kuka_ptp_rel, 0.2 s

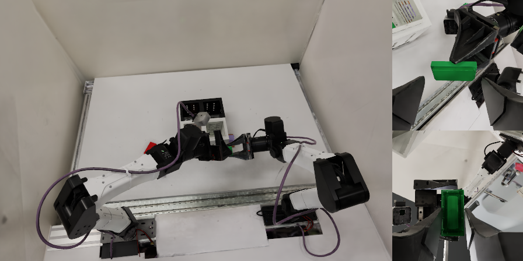R joints 10 77 28 9 -70 104, 212 -90 176, 8 97 -22, -80 -7 -60, 31. L joints -57 77 56 -9 2 -45, 201 -54 201, 45 -74 -50, -41 -67 61, 84. Camera -184 49 966, 53 -3 -85, -10 -100 -2

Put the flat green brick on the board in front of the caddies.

R: GRIP(20.4)
L: PTP_REL {A1 -0.11, A2 1.07, A3 0.36, A4 0.84, A5 -0.10, A6 -0.06}
L: GRIP(84.3)
